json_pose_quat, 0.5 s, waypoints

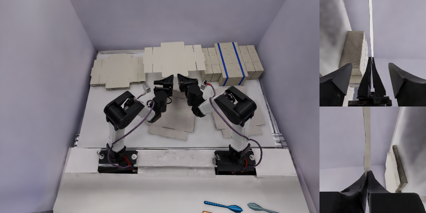R 430 -31 152, 99 13 -6, -6 0 -100, 2. L 395 22 152, 99 -10 -5, 5 1 100, 66. Camera -195 47 964, 46 4 -88, 1 -100 -4
{"right": {"position": [0.430, -0.031, 0.152], "rotation": [0.516, -0.545, 0.481, -0.453], "gripper": 0.002}, "left": {"position": [0.395, 0.022, 0.152], "rotation": [0.514, 0.536, 0.489, 0.458], "gripper": 0.066}}

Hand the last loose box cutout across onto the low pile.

{"right": {"position": [0.432, -0.031, 0.152], "rotation": [0.515, -0.541, 0.483, -0.457], "gripper": 0.000}, "left": {"position": [0.432, 0.021, 0.152], "rotation": [0.513, 0.538, 0.489, 0.456]}}
